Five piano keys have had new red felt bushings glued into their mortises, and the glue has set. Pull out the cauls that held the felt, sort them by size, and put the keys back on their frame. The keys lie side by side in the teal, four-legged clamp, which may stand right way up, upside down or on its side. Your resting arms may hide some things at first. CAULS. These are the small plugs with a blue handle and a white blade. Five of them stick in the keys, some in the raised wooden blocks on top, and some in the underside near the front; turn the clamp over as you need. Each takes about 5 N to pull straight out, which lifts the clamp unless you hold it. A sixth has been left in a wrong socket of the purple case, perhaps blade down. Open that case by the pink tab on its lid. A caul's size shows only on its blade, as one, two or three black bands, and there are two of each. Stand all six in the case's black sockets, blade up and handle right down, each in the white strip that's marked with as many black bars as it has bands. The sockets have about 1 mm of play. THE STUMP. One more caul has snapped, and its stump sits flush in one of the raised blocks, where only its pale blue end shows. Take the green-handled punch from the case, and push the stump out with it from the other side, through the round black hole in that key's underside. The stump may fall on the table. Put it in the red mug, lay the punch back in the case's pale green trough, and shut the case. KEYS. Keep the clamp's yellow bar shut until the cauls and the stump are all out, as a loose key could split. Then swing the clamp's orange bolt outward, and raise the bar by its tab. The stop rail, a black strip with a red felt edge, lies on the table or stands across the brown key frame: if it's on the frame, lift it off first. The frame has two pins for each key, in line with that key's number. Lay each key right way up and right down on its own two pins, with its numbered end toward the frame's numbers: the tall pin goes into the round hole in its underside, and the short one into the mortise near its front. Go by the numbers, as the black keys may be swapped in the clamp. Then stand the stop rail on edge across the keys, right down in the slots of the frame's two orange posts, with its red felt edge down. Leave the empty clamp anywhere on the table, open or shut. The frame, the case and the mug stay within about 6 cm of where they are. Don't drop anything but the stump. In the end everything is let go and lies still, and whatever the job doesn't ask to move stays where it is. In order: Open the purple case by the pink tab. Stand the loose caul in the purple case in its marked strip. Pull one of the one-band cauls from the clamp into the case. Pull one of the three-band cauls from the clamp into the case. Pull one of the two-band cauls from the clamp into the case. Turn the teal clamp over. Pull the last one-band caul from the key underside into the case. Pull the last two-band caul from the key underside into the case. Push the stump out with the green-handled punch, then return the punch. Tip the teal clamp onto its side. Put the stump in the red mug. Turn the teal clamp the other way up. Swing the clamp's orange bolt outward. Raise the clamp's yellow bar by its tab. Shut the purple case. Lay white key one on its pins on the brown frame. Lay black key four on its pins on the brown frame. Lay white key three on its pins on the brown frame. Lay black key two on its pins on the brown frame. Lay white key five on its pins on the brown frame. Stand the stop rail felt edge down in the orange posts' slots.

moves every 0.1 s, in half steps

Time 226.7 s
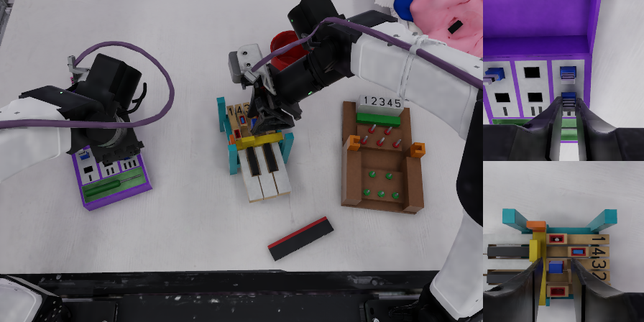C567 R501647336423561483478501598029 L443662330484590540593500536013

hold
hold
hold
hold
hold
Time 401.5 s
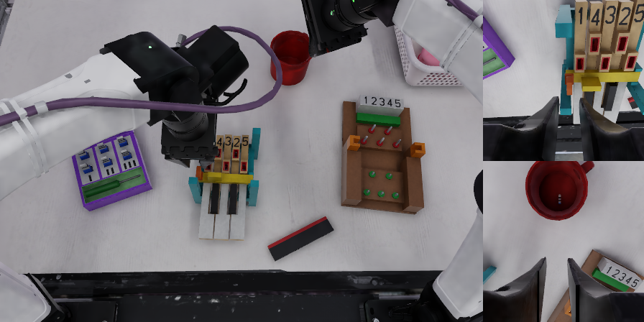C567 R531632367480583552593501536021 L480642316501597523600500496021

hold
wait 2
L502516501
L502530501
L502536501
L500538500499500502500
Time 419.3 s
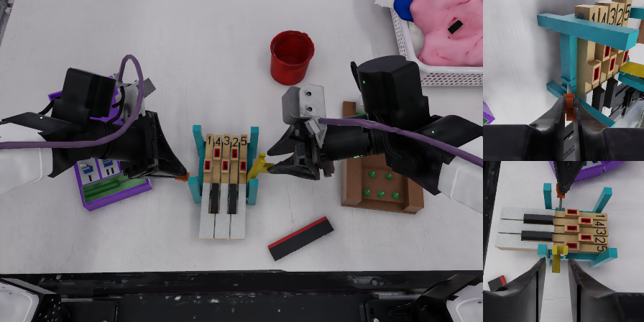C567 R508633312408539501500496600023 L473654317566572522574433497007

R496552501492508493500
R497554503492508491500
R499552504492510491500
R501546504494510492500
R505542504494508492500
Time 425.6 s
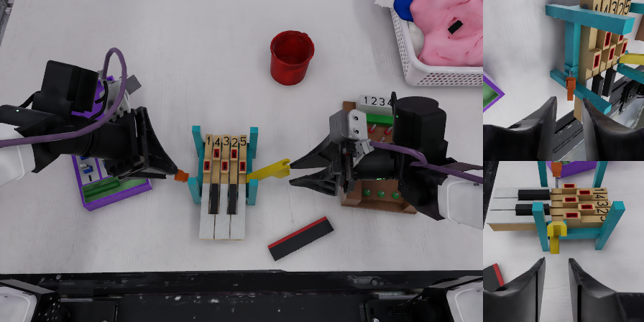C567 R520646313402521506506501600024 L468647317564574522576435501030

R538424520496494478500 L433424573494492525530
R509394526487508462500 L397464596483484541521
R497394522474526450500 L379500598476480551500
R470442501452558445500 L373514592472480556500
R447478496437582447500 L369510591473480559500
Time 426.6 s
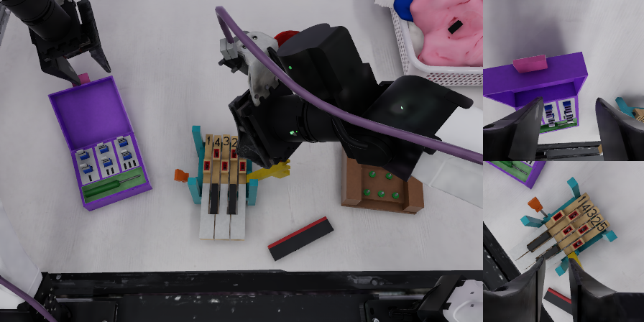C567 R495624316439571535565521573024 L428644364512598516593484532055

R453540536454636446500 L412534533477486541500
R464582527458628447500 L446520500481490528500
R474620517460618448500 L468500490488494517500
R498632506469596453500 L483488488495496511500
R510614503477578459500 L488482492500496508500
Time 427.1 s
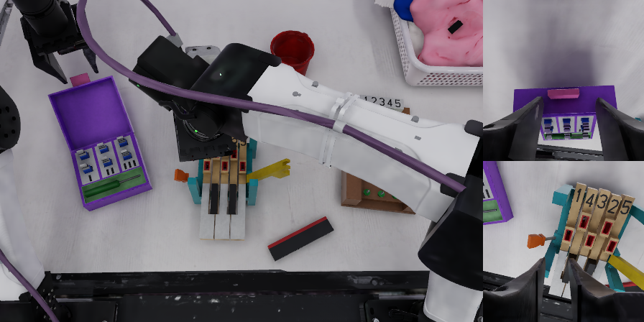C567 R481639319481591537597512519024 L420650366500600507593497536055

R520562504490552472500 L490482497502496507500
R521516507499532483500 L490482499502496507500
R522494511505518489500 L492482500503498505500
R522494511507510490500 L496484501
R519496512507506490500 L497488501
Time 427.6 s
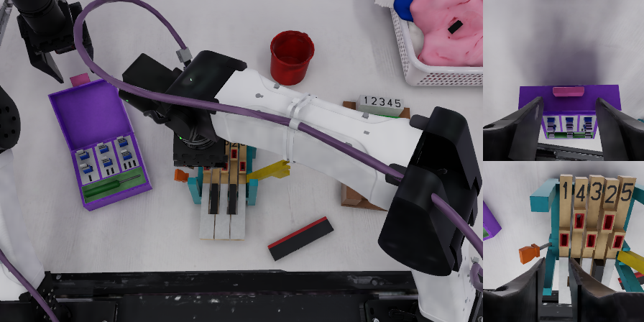C567 R481647318496594533600505498024 L419649366497600507593500536055

R519496512507506490500 L500490500
R516496509505504491500 L500490500
R510496507504502493500 L502490501
R507500504 L502490501
R503504503 L502492501
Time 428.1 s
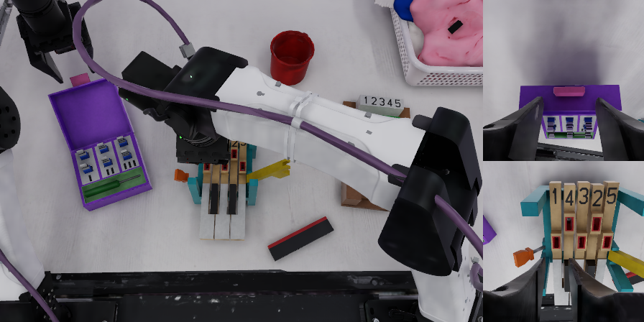C567 R483645320500593536600501496024 L419649366497600507593500537055

R500508500 L501492503
R498508499 L502494501
R498506499
R498504499
hold
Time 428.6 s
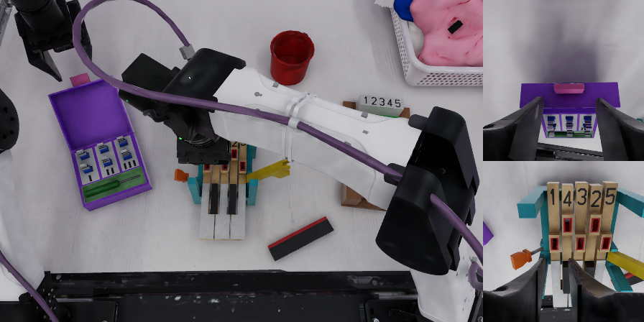C567 R483646320502593536600500496024 L419648366497600508593500537055

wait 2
R494520498 L501518498501498503500
R490536497500496500500 L501530498
R490542497 L499534496503498503500
R495540496 L499540502
R499530496 L500542506
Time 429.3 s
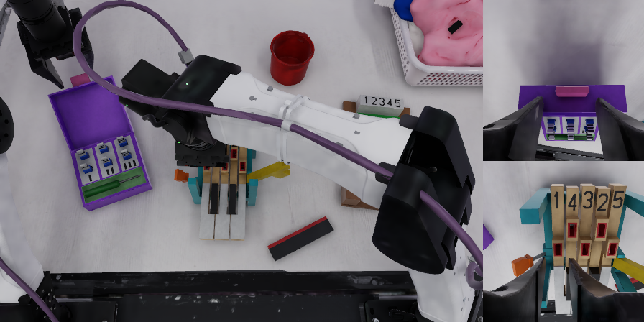C567 R482649320501593537600501496024 L419651364497600507593500538055

R499520496 L500536508
R502522494 L501528509
R502530492 L500518506
R504534493 L501514503
R504534493 L500514500
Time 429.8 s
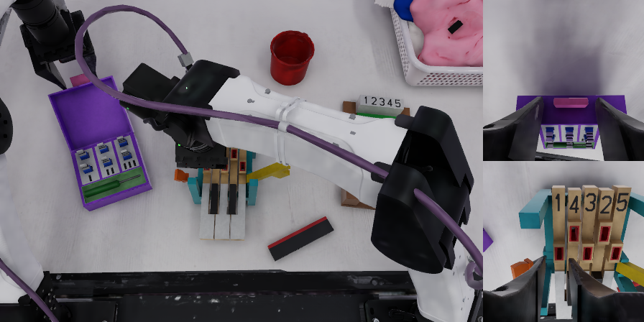C567 R482651320501593537600501496024 L419654365497599509593500538055

R502534494 L501512498
R502534494 L501512496
R502530494 L501508498
R504526495 L501504498
R504520495
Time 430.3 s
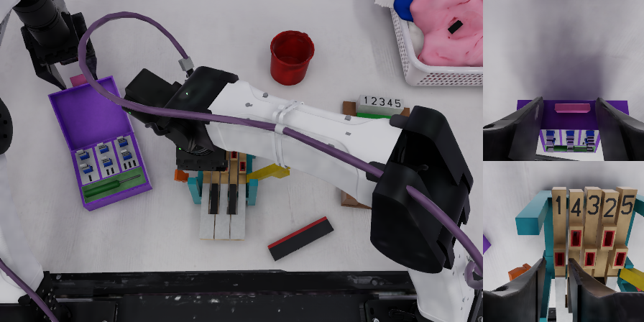C567 R482654320500593537600501496024 L418655365496599510592500538055

R504518493 L501502496
R504518493
R504518493
R504516493
R501510496
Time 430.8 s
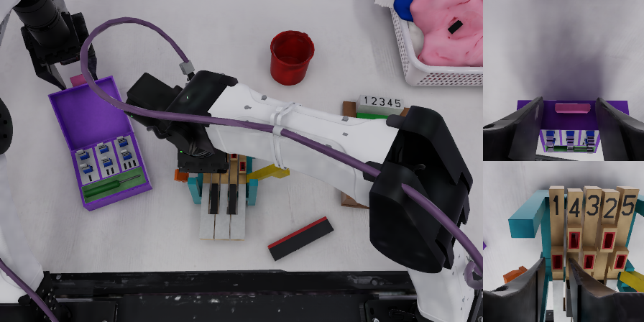C567 R482656320501593536600500497024 L418655365495599510592501538055

R499504497
hold
hold
R501502498499500502476 L500500500498500499475
R501502498499500502476 L500500500498500499475
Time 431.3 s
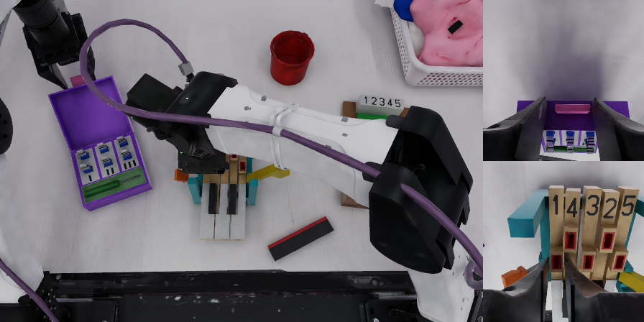C567 R483656320501593537600500498014 L418655365495599510592501538041

R499502497499502502485 L500500500498500499482
R499502497499502502488
R499502497499502502488
R499502497499502502488
R499492497 L505476489502500501507
R499482497 L510452476
R499460497 L517430459503500503500
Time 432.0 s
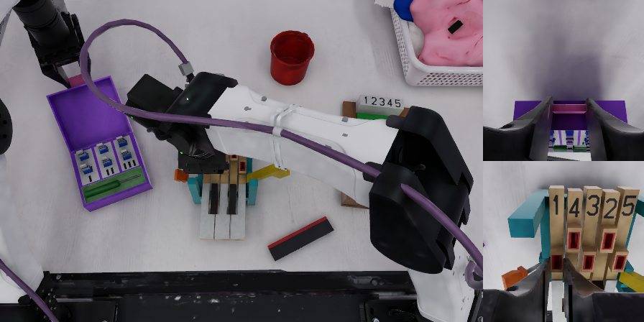C567 R483656320501593537600500498013 L418655365495599510592501538034

R499438497 L524412443505500504500
R499406497 L532408430507500504500
R500380500 L535418423507500504500
R504370499 L536438419507500504500
R510374495 L536452417507500504500
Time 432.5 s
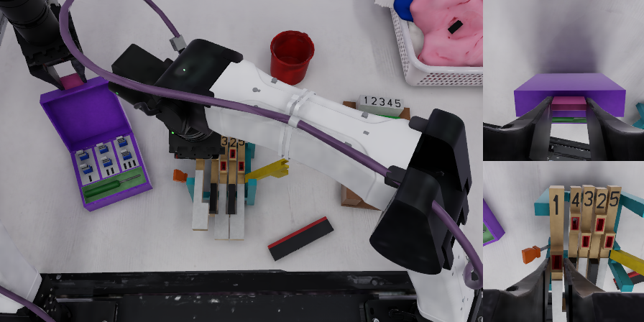C567 R481642321499592538600502499013 L423639354493599514592501538034

R528390490495502496490 L537466415513500506500
R544404487495502494490 L537476415517500507500
R588430481494502492490 L536490417520500508500
R614442483494502494490 L536500419522500511500
R654438489 L533512427526498512500
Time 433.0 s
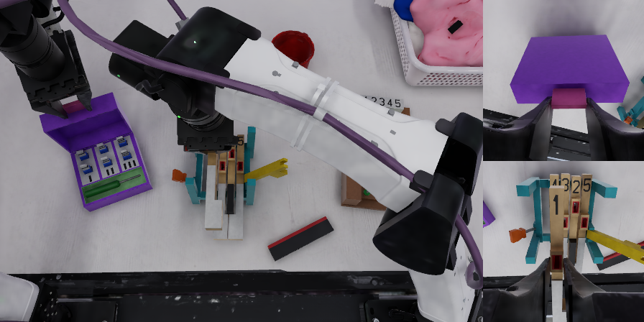C567 R489632318504594534600496499013 L431633334490596525593500537034

R675418502502504507490 L532520430527498513500
R680418527507506513490 L530532436529498513500
R673434542508504513490 L527538439531496514500
R663474555507504511490 L523548446535496515500
R659506562505502506490 L522554450537496516500
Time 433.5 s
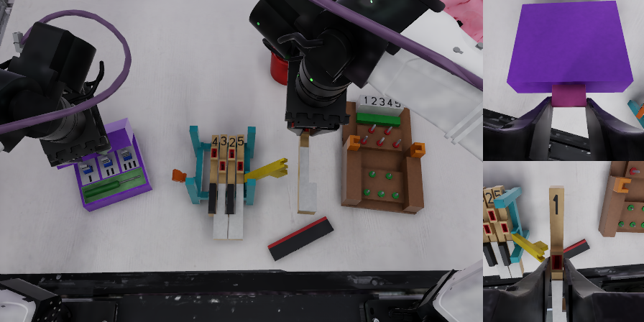C567 R525625323506594534600497491013 L438639317483590540593501536034

R652526564505500506490 L519564458541494517500
R646528569506498508490 L517568466543494518500
R634532567510496509490 L514576475545492518500
R625532568513496510490 L510578482547492517500
R584546553514492509490 L506574494548490515500
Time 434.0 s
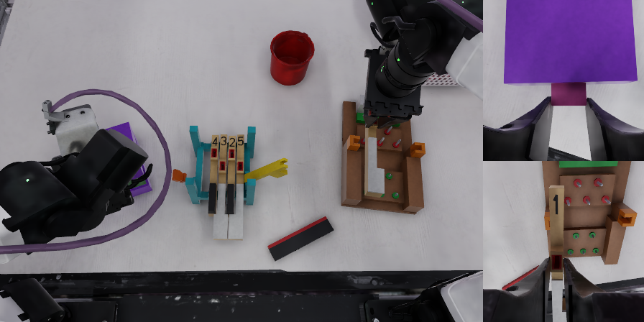C567 R556638333509595529599496484013 L442653306476578558594504534034

R548556542516492509490 L504568501546490512500
R513556531517490507490 L500540513537490508500
R497552529517492507490 L497520518526490504500
R494522532517496507490 L495504522518490502500
R494500532517498507490 L495498522516492501500
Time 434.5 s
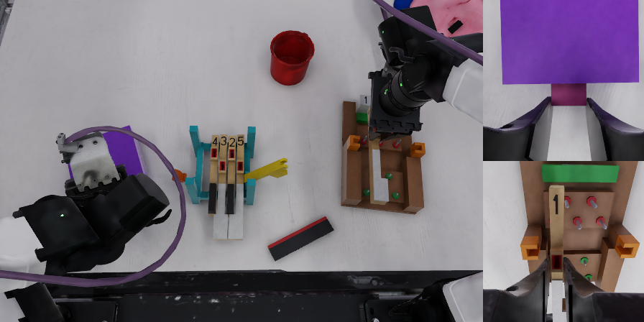C567 R560651335507595531599497488013 L442660305472570566594504535034

R497484529513500506490 L495500522516492501500
R498484520509500505490 L495498522516492501500
R500486513507500504490 L496498520516494503500
R501486511505500506490 L497496516512494502500
R501486511505500504490 L496494511510496503500
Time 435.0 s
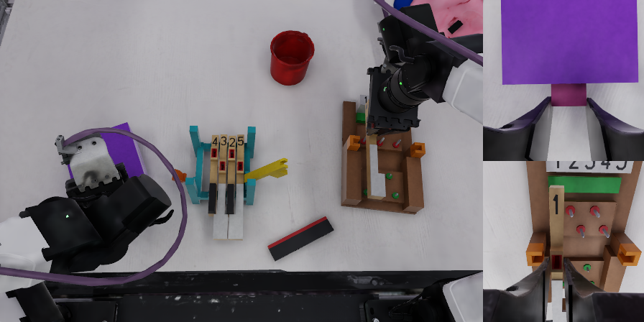C567 R559651337505594534599499488013 L442660307470566569593502538034

R501488509 L498494508506498502500
R501488509 L497496503
R500488508
R500488506
R500488506
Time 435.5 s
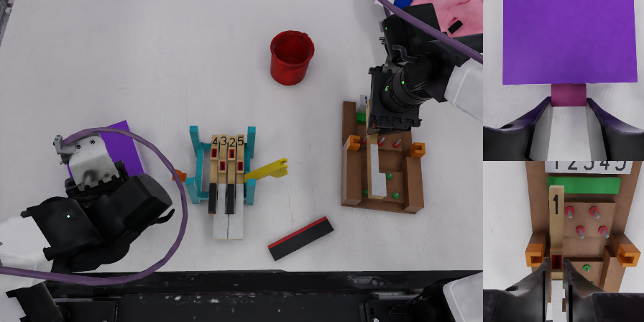C567 R559651337504594534599500488013 L442660308469564570592501539034

R500488506
R500488506
R498488506
R499492504
R499496502
hold
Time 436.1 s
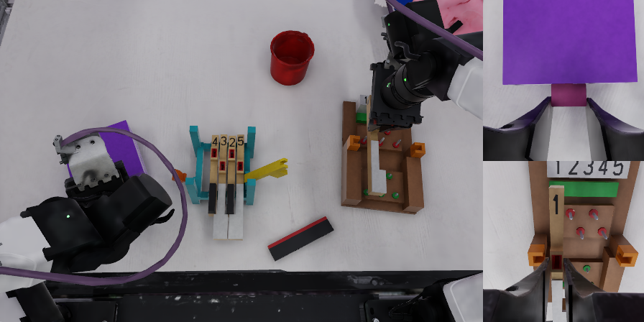C567 R559649338504593536599500488013 L442659308469564570592501539034

hold
hold
hold
R501512498502500501490 L499502496497502501522
R500522500504500499490 L499502496497502501522
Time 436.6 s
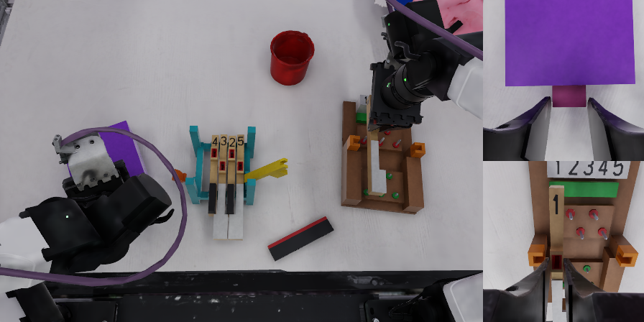C567 R559649338504593536599500488013 L442659308469564571592501539038

R500530500507500498490 L501504496497502501517
R502542494505500497490 L502506494
R503538490 L502506494
R502526492 L502506494
R502518494 L502482494
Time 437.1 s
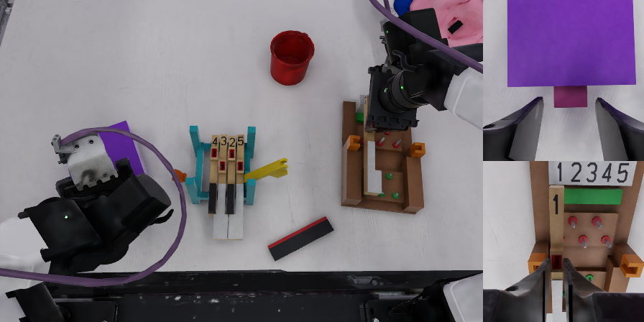C567 R559652339503592540599502488013 L441659308469564571592502539055

R503516490 L503458497
R504518487 L503426505497508497494
R505518485 L509398519500512494494
R504516487 L503374539496530492500
R504510493 L491364548491546495500
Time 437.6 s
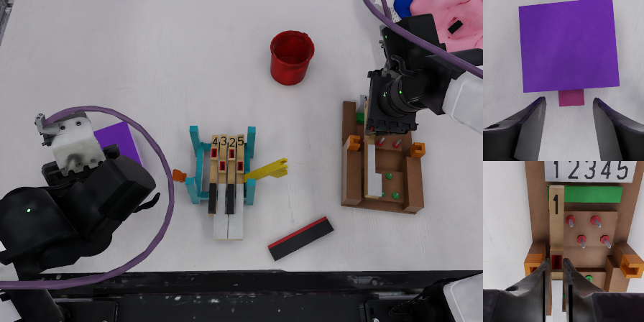C567 R560654338504592539599501487013 L440645310473564572594502533050

R501504498 L481396567484572497500
L487428582482598498500
L502458582484606499500
L525458581489610495500
L546450567504588489500
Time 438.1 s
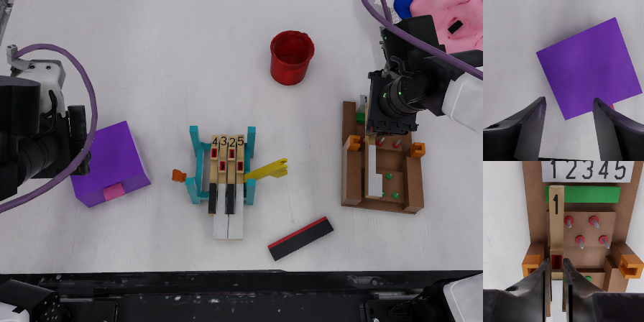C567 R560654338505592539599500487013 L429639320497578563600505498050

L551448552515564486500
L543450536521540488500
L532454531519524487500
L523454532519514487500
L521454534519510487500
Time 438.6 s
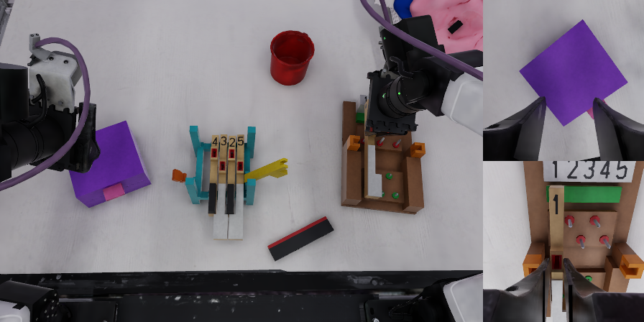C567 R560654338505592539599500487013 L434637322513577562597502477050

L516458530518506489500
L512468523513504492500
L507484511508500496500
L501494503
hold
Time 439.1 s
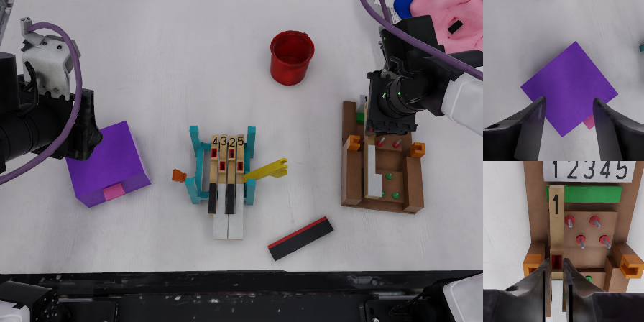C567 R560654338505592539599500487013 L436632326518572567597500474050

hold
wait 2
L499504497
L499504497
L499504497
L497502497
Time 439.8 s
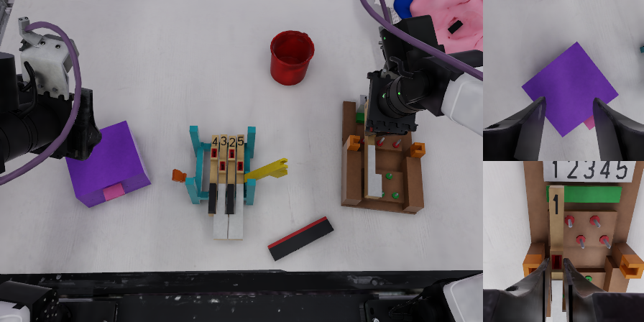C567 R560654338505592539599500487013 L435632326517572568597500476050

L499502497
hold
hold
R499506497
R497512497497500501490
R498516499496500501490
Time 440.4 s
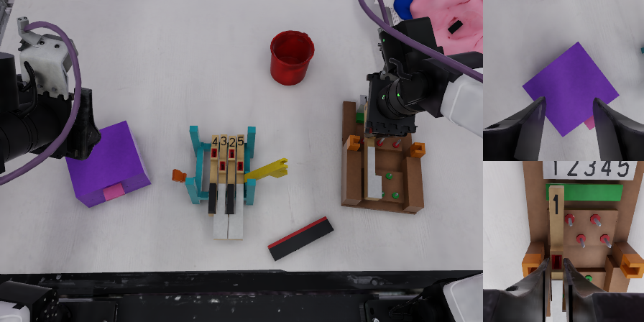C567 R560655338505592539599500488013 L435632326516572568597500476050

R497516503
R497520503496500501490
R497524503494500500490
R497528503497500501490
R497532501499500502490
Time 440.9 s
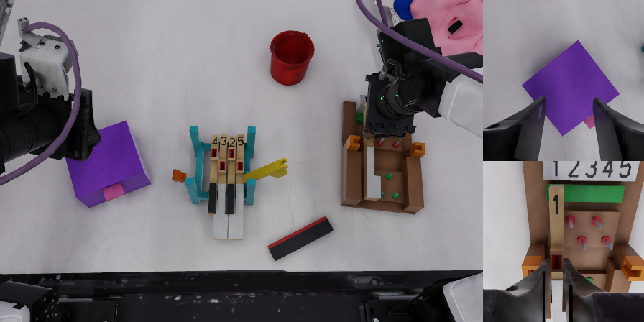C567 R559656338505592539599500488013 L435632325516572567597500476050

R497532501
R499528502
R499522502
R499518502
R499516502
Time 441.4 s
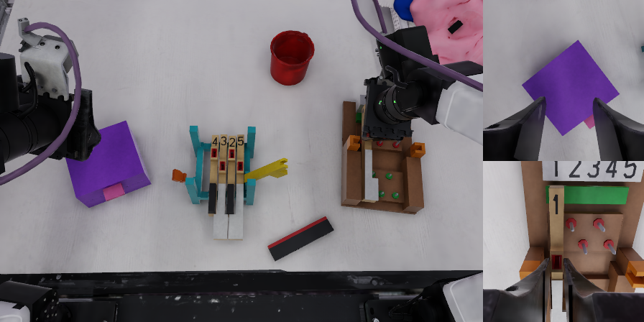C567 R559658338505592540599500488013 L435632325516572567597500476050

R499516502
R499516502
R499516502
R499514502
R500508500
R498506499
R498504499
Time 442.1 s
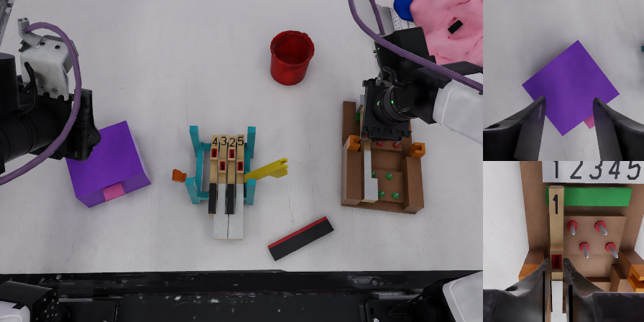C567 R559660338505592539599500488013 L435632325516572567597500476050

R498504499
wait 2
R498502499500500500514
R499502497500500500508
R499502497500500500507
hold
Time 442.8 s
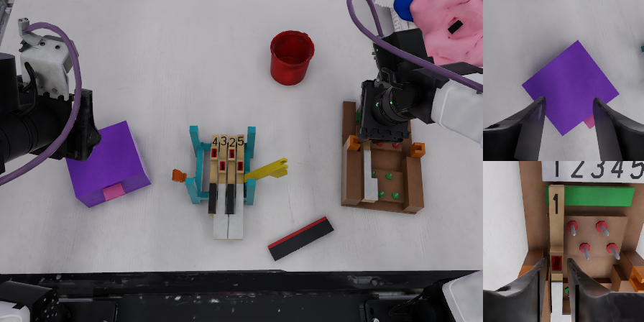C567 R559661338505592538599500488021 L435632325516572567597500476050

R502496501
R501494503
R501494503
R499480502
R499464502
R499430502
R501396503
R496364507506500500506
R493354502506500500506
